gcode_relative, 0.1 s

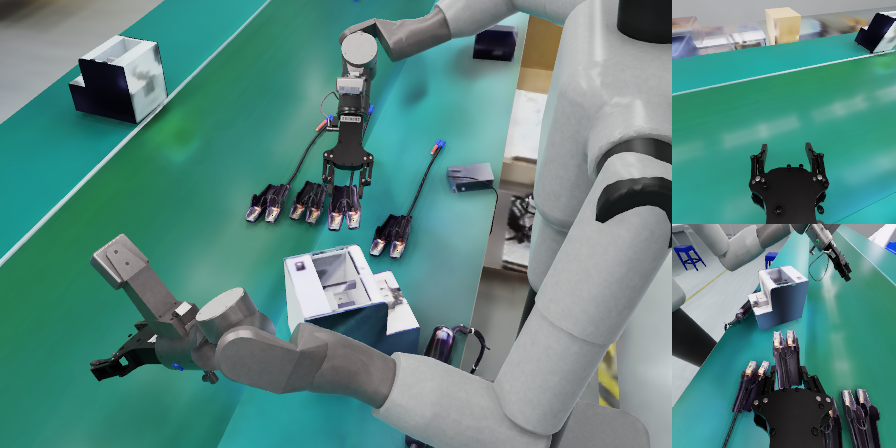R 389 -91 107, -15 81 -57, 98 18 -1, 44. L 575 338 114, 79 -22 -57, -27 -96 0, 70. Camera 136 787 797, 23 -73 -64, -96 -29 0

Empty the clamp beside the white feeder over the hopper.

T1 G91 G1 X2.1 Y16.9 Z17.3 A-0.1 B-0.2 C3.5 S0.0
